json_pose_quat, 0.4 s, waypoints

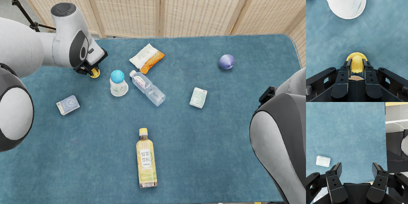R 332 -252 317, -1 0 -100, -100 3 1, 60. L 612 279 39, 0 0 -100, -80 60 0, 20. Camera 166 -6 836, 38 3 -93, 8 -100 0
{"right": {"position": [0.332, -0.252, 0.317], "rotation": [0.002, 0.697, -0.717, -0.004], "gripper": 0.060}, "left": {"position": [0.612, 0.279, 0.039], "rotation": [0.002, 0.448, -0.894, -0.001], "gripper": 0.020}}

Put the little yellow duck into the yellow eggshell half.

{"left": {"position": [0.613, 0.279, 0.043], "gripper": 0.052}}
